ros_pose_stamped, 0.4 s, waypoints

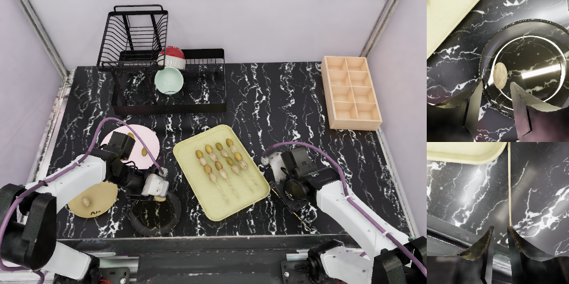R 183 -245 66, 31 14 -94, 53 -85 5, 17. L 236 142 64, -6 -65 -76, -95 28 -17, 36. Camera -151 -25 956, 53 -1 -85, -4 -100 -1
right_pose: {position: {x: 0.1833, y: -0.2452, z: 0.0660}, orientation: {x: -0.946, y: -0.275, z: -0.171, w: 0.022}}
right_gripper: {position: 0.0171}
left_pose: {position: {x: 0.2361, y: 0.1424, z: 0.0641}, orientation: {x: 0.538, y: -0.768, z: 0.265, w: 0.224}}
left_gripper: {position: 0.0360}

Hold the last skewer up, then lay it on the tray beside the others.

right_pose: {position: {x: 0.1542, y: -0.2911, z: 0.0463}, orientation: {x: -0.951, y: -0.300, z: -0.077, w: 0.021}}
right_gripper: {position: 0.0173}
left_pose: {position: {x: 0.2362, y: 0.1425, z: 0.0640}, orientation: {x: 0.538, y: -0.768, z: 0.265, w: 0.224}}
left_gripper: {position: 0.0366}
